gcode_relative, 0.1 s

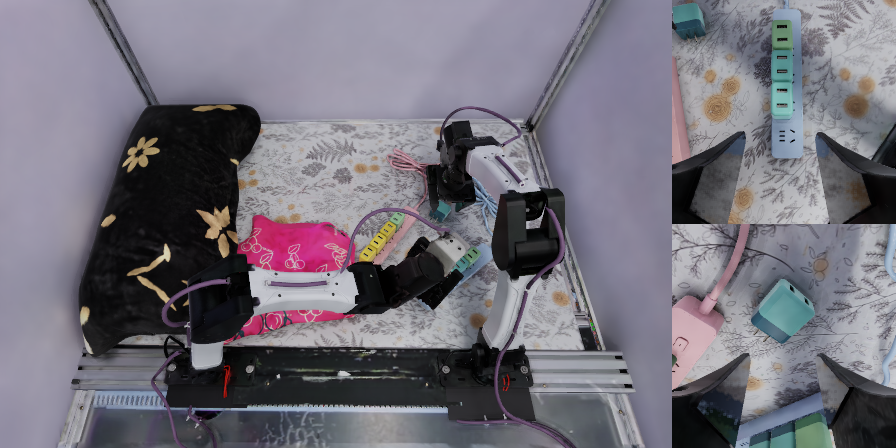R 399 -257 66, 26 2 -97, 5 -100 -1, 58. L 173 -192 141, 53 -68 -50, -79 -62 1, 61. Camera -181 3 952, 51 2 -86, 1 -100 -2

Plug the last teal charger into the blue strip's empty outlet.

T1 G91 G1 X-0.7 Y0.8 Z0.2 A-0.8 B-1.1 C-7.0 S57.7
T2 G91 G1 X0.0 Y0.0 Z0.0 A0.0 B0.0 C0.0 S62.2
